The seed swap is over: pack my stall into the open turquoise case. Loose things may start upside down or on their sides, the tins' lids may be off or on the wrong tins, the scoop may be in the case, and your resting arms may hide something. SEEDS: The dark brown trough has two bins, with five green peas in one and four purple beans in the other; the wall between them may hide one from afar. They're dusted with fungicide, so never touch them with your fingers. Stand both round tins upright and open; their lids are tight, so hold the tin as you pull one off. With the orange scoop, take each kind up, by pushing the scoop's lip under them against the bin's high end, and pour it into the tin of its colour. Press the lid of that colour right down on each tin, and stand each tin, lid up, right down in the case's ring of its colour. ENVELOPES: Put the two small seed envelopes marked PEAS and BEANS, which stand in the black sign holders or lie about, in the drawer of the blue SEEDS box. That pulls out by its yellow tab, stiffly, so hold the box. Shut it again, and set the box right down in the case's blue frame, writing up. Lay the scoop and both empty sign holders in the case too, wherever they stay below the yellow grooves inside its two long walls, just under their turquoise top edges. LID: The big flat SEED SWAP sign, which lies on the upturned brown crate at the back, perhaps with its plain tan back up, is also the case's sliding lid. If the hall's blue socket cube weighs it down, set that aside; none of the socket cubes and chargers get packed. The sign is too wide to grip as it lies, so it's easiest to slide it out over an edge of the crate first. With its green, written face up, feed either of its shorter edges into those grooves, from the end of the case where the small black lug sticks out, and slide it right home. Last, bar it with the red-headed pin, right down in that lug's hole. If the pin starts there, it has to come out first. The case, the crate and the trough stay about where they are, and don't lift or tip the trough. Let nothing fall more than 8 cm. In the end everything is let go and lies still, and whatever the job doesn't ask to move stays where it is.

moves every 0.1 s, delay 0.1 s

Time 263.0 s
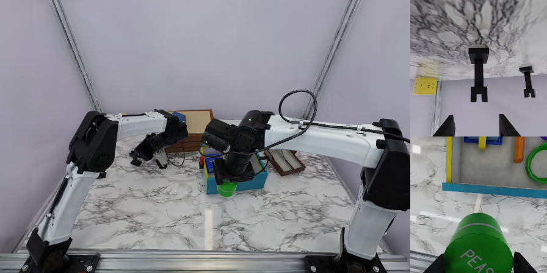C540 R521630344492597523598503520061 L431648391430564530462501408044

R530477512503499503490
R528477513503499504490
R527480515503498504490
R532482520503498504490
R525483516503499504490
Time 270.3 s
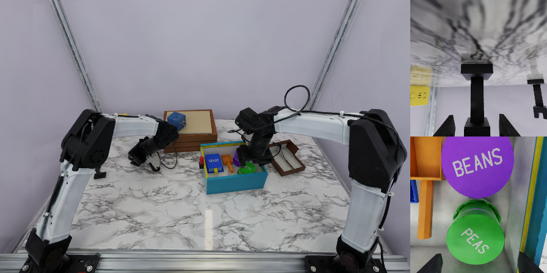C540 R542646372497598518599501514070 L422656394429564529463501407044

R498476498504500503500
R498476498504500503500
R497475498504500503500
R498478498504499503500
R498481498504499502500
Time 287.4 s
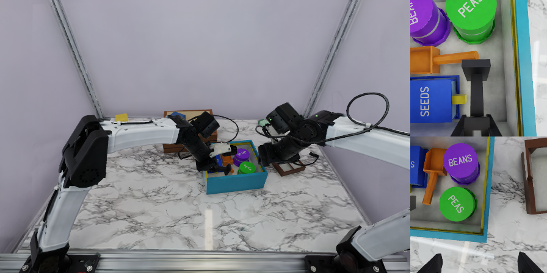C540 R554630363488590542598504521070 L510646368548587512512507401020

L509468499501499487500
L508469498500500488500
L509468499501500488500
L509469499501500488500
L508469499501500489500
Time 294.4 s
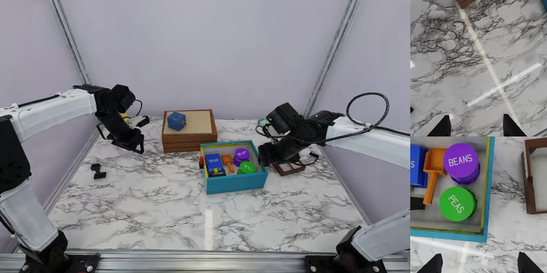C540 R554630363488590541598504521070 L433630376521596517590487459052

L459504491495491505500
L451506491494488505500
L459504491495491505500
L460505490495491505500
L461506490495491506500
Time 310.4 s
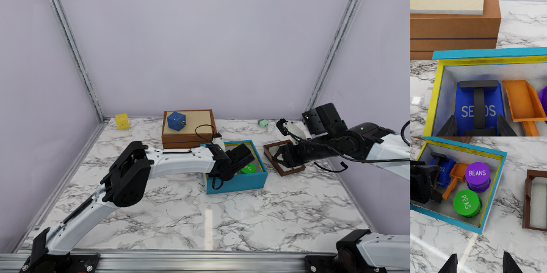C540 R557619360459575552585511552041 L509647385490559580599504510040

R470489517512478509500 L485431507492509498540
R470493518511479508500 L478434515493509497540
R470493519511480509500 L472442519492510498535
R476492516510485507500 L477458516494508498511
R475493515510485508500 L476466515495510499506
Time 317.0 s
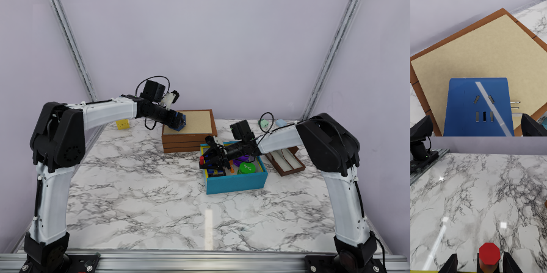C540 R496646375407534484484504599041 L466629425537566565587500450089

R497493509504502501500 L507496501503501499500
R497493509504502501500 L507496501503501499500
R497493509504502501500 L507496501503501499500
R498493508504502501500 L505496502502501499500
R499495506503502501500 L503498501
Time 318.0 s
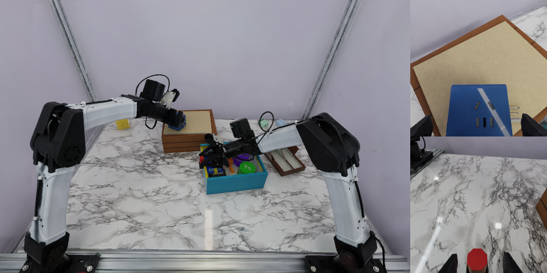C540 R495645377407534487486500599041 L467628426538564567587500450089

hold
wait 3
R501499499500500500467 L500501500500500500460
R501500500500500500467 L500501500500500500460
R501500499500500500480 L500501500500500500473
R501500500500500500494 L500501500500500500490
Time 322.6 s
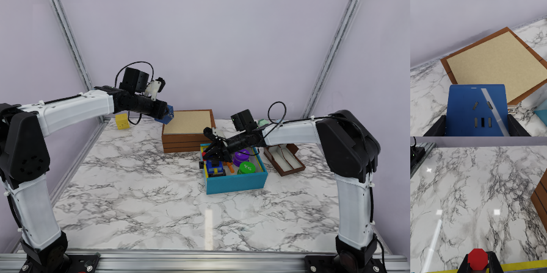C540 R497636375412548495498506600015 L453611413531560574591504459058

R500480488493512483490 L457520481500492499490
R500484490494509487490 L469516488500494499490
R501485488494510487490 L470515488501494499490
R502485487494511487490 L469518487501495500490
R501482484494512485490 L462526480499494501490
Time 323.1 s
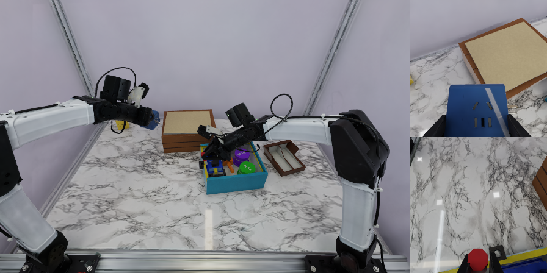C540 R498634370423564500511513598015 L439614404526559577594504465058

R499479487497509490490 L469522486498495501490
R499479486497509489490 L470520486499496501490
R501482485496510488490 L470522485500497500490
R501484482495512486490 L464530478498496501490
R501484484496509489490 L472527484498497501490
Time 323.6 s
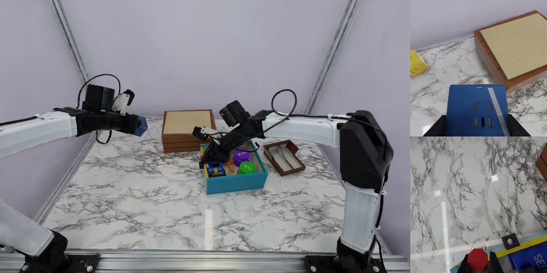C540 R497632365432574503521516596015 L428617397521558578596505471058

R502485483496510489490 L474524485499498501490
R504486483496511488490 L474524484499499500490
R503485481496512487490 L466530477498498500490
R501486478496512487490 L463532475498497500490
R501488477496512486490 L465531475498498500490
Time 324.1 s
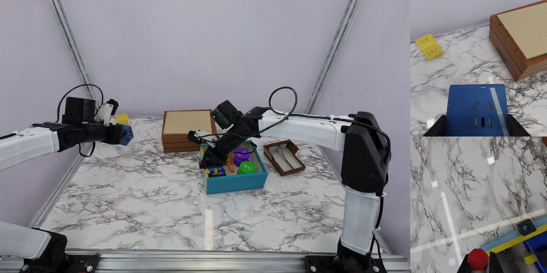C540 R497631358444583504533517593015 L415620389516558580597506476058

R503492479495512486490 L467532476498499500490
R503496480495512485490 L467533476498499500490
R503502481494512485490 L468534476498499500490
R502509481494512484490 L469535475498499500490
R502517481493512483490 L470536476
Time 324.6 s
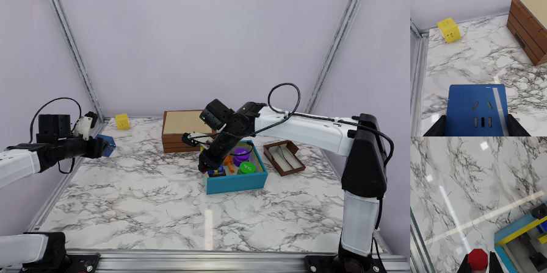C540 R496628351455589506545516588015 L400627379510556582598507483058

R501520481493512482490 L470537476
R501518482493512483490 L471537476497503500490
R502519484494512483490 L474540477498504500490
R503520484494512483490 L477542479498504499490
R504522484494512483490 L479545480498505499490
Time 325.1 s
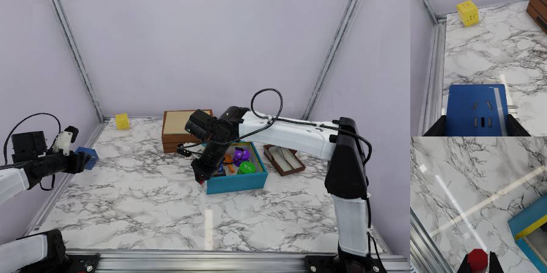C540 R494635345471596502556515581015 L385635370505556582599509488058

R505529484493513480490 L488546485497505497490
R506535483492514478490 L497547490496505496490
R507527487494511481490 L506539494497506496490
R508528489494511482490 L508528496498505496490
R509523492496509484490 L506518497499503496490
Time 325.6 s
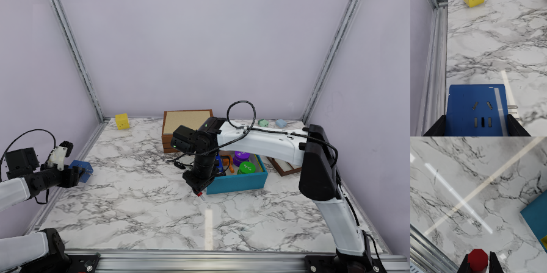C540 R494646340489599496568511572015 L381646366506558581599509486058

R506521494497509486490 L505515497498503496490
R506521494497507487490 L505517496497502496490
R507517493497505488490 L505519494496502495490
R506513494498504490490 L505518494496501495490
R506510495499502492490 L504513495497501496490
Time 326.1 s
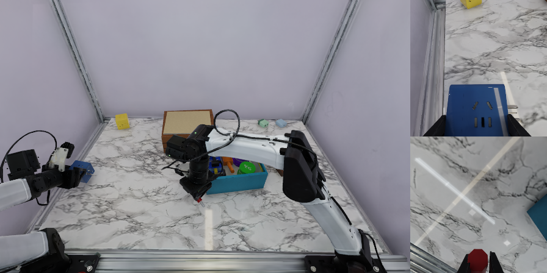C540 R493652340496600493575507566015 L382649365509559581599507485058

R506510495500502493490 L503505498
R505511495500501493490
R505514495500501493490
R505516495500501493490
R505514495500500493490
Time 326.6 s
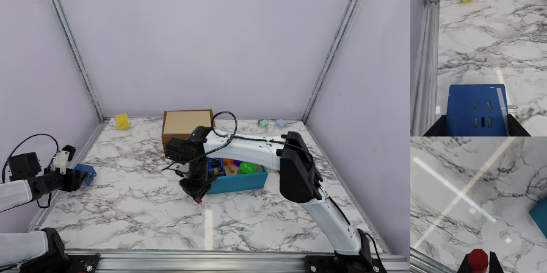C540 R493654340498600492576507565015 L382649365510558581598506484058

R506512495500500493490
R506511495500500493490
R506510495500500494490
R506509496500500494490
R506508496500500494490
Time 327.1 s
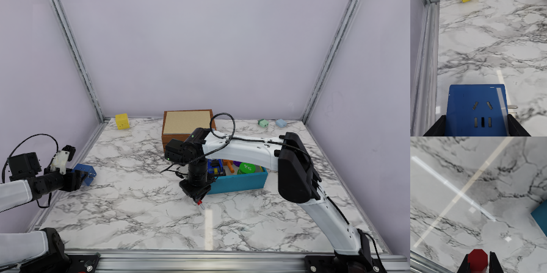C540 R493655340498600492576506565015 L382649365510558581598506484058

R506508496500500494490
R504505497500500496490
R503500499
R502496500
R501495501
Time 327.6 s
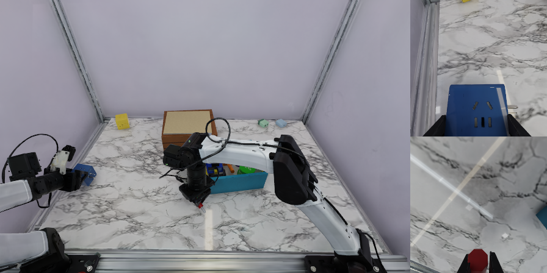C540 R494658339503600492576502565015 L382649365510558581598506484058

R500495501
R499495501
R499496501
R499497501
R499497501
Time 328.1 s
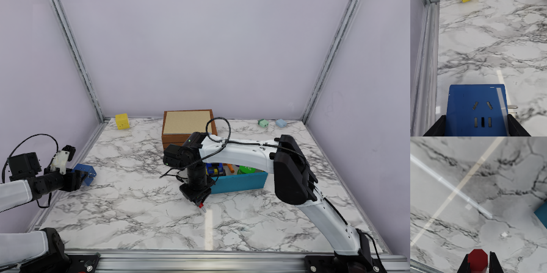C540 R494657339503600492576502565015 L382649365510558581598506484058

R499497501
R499497501
R500506502499500499490 L499505500498500499490
R501515503499501497490 L498509500496500498490
R501522503498501496490 L498515501494500497490
R503531502497501494490 L499517502492500496490
R504529501497501494490 L499510504495500498490
R503521501498500496490 L498501506
R502511502 L499500503
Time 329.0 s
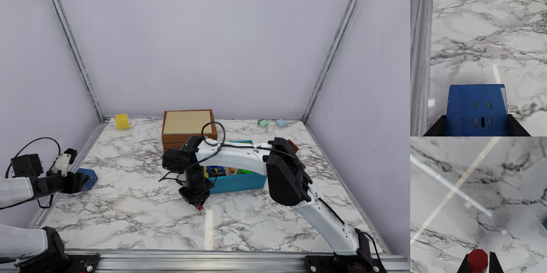C540 R494663339507599491576501565015 L382655365512563576599500484058

R501506502 L499500503
R501506502499501499518 L499500503499500500523
R501506502499500499518 L499500503499500500523
R501506502499500499516 L499500503499500501518
R501507500 L499498503
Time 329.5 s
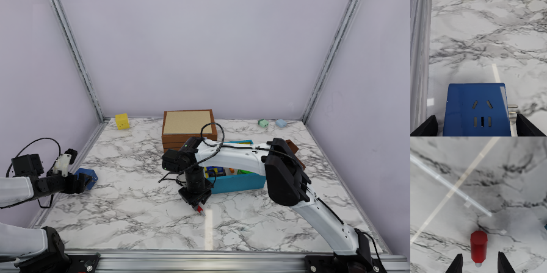C540 R494663339507599491576501565031 L382656365512564576599500484079

R502507500 L499497503
R502504500 L499498501
R501489501501500502500 L501489499504501502500
R500476501503501504500 L503479497508502504500
R493460498508501508500 L505462503512505507500
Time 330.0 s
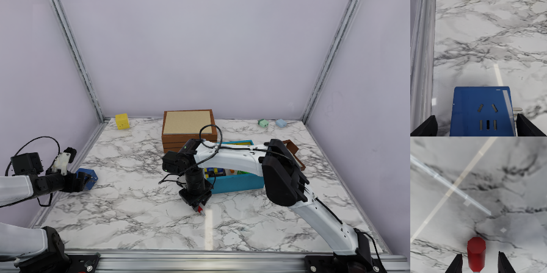C540 R494665339508599490576500565031 L381651366509560579599504485079

R485444496513501512500 L507452508514508509500
R481434505518502516500 L509460514513511510500
R478433511521501518500 L509467519514513510500
R481447513519501516500 L510479516512513509500
R487458524517502514500 L511482519513513509500
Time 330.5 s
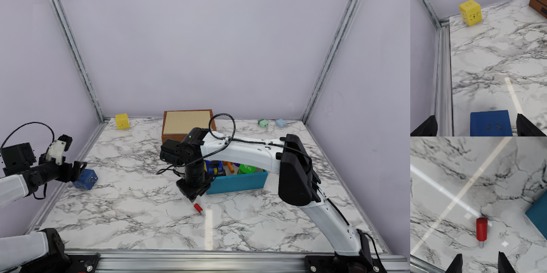C540 R490649341495600505577501564031 L381639371509550586596517480079

R492464532516502513500 L512478522515513511500
R494463540517502513500 L514474526517514512500
R496467533514502511500 L511476520515511510500
R498464538515501512500 L511475521515512510500
R498463539515500512500 L513475522516512510500
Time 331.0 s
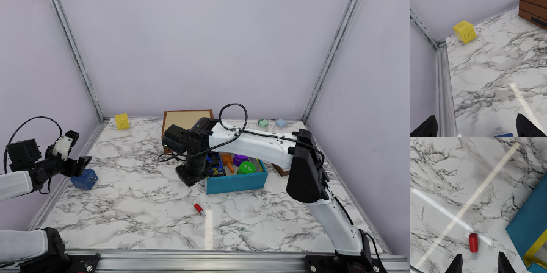C540 R489643352487598517579500561031 L384635377514541590592529472079

R498461544516499513500 L516474526517514511500
R496465533514498511500 L514478520514512509500
R498466537514498511468 L514477521515512510472
R499466539515498511468 L516476522516512511472
R499464545516499512483 L520476526517514512482
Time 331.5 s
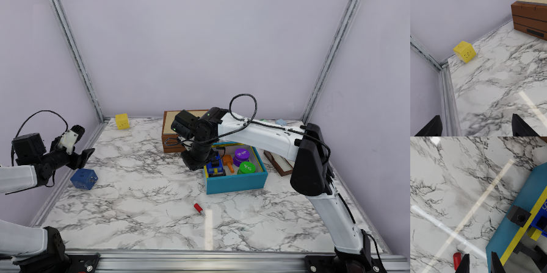C540 R490638365480594527580500560000 L388630385522532592585540466053

R498466534514498511500 L517480519514511509500
R500466538515499511500 L517479520515511510500
R500465540516499511500 L518478521515512510500
R500464545517499512500 L522479526516514511500
R498466535515498511500 L518482519513511509500
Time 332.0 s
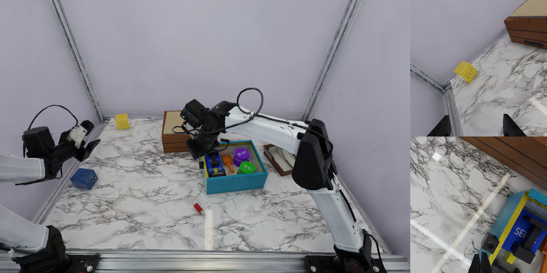C540 R491635379474590536581500559000 L393627394530523592576552462052

R500466538515499511500 L519483517514511510500
R501467540515499511500 L520484517514511510500
R502466546517499512500 L523485522515513511500
R498469534515498510500 L518487516512511509500
R500472537515498511500 L519487515513511509500
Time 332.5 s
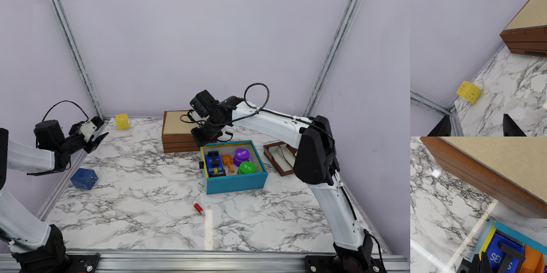C540 R495631394469583546582499557000 L399624403539516591566564460052

R500475538515497511500 L520488515513511509500
R501476543516497512500 L524489520514513510500
R497476532513497510500 L520492514511510508500
R500478536514498510500 L519492513512510508500
R501483538514498510500 L520493513513511508500
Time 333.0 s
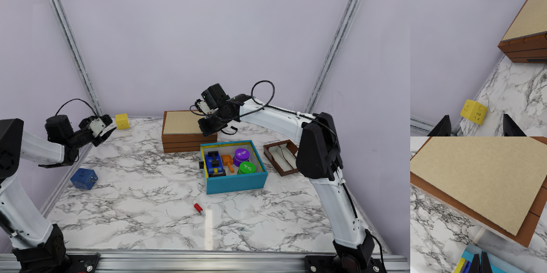C540 R500628409464575556584499555000 L405622410548510587555574461052

R501487543516498511500 L523494518513512509500
R504496546516498511500 L526497518514513510500
R508504548516498511500 L527497517514513511500
R508508546516498511500 L526497515515513511500
R508513540516498510500 L525499514516514512500
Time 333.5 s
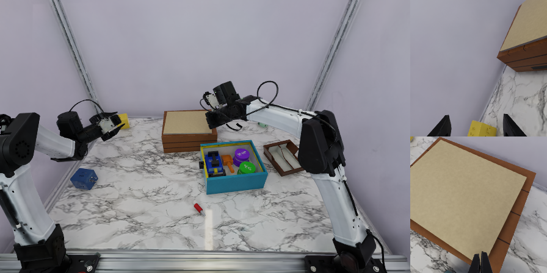C540 R507631424460564565585500552000 L413623419558505581542583465052

R507514534517498510500 L526501512517514512500
R506512528516498510500 L524502510516514511500
R498503519514497509500 L527505509518515513500
R492492513512496507500 L529508508519517514500
R489484507511496506500 L531515507521518515500
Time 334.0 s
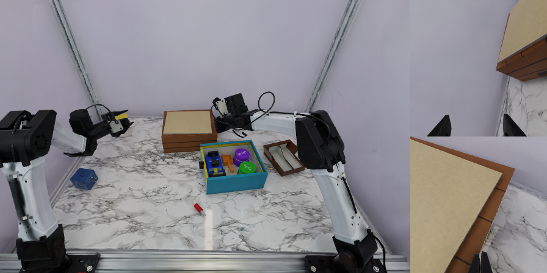C540 R513640432458558570586501551000 L420625425569500573528592474052

R489483504509496505500 L532521504521519516500
R490486502508497504500 L524518499516515512500
R491489501507497503500 L520517496514513511500
R493490501506497503500 L516515494513512509500
R493490500505498503500 L515516495513511509500
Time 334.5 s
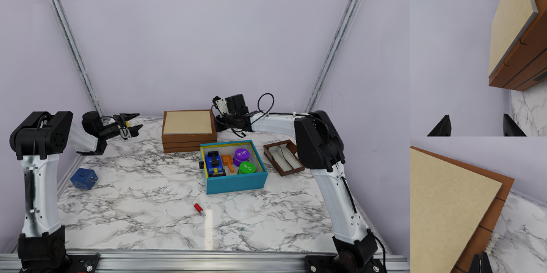C540 R511638433456554572585500552000 L428632427580499560511599487052

R494489500504498502500 L513515494510509507500
R496490500503499502500 L511515493507508506500
R497492499 L510511493507507505500
R498494499 L508510494506506504500
R499496498 L508512494505506504500
